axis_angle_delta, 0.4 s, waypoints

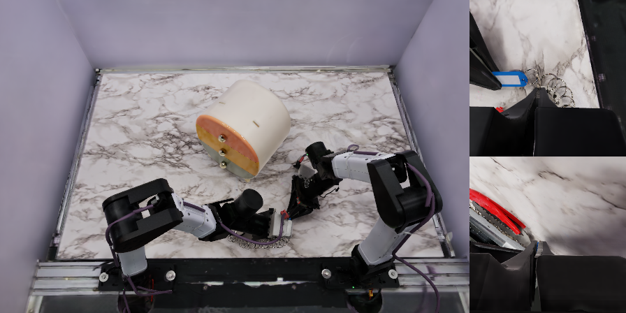R 172 -124 16, -19 60 -78, -13 -80 -59, 4. L 111 -96 29, -8 -88 -47, -98 15 -12, 3. Camera -164 38 965, 49 0 -87, -1 -100 0

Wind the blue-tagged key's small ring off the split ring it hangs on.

right position: -0.2 0.0 0.1; rotation: -0.24 0.97 -0.03 0.8; gripper: 0.0
left position: 0.0 0.3 -0.3; rotation: 0.89 0.33 0.31 1.1; gripper: 0.0
